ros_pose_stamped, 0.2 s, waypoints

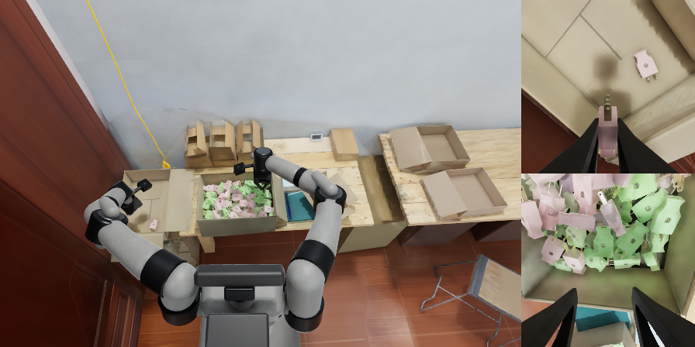R 486 -59 150, -16 -1 -99, 99 2 -16, 48. L 415 471 81, 15 9 -98, -65 -75 -17, 16. Camera -163 -34 1239, 54 -2 -84, -2 -100 1
right_pose: {position: {x: 0.4855, y: -0.0591, z: 0.1497}, orientation: {x: -0.697, y: -0.712, z: 0.059, w: 0.056}}
right_gripper: {position: 0.0480}
left_pose: {position: {x: 0.4154, y: 0.4709, z: 0.0805}, orientation: {x: -0.933, y: 0.350, z: -0.056, w: 0.068}}
left_gripper: {position: 0.0156}

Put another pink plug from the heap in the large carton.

right_pose: {position: {x: 0.4852, y: -0.0581, z: 0.1492}, orientation: {x: -0.696, y: -0.713, z: 0.059, w: 0.057}}
right_gripper: {position: 0.0496}
left_pose: {position: {x: 0.4138, y: 0.4695, z: 0.0779}, orientation: {x: -0.931, y: 0.355, z: -0.055, w: 0.063}}
left_gripper: {position: 0.0000}
